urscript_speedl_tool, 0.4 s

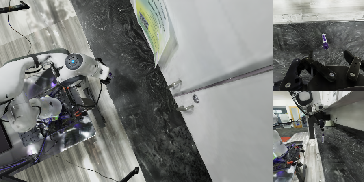R -174 964 209, 21 98 8, -36 0 93, 87. Camera 1125, 0 99 10, 100 0 0

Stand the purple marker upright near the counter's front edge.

halt
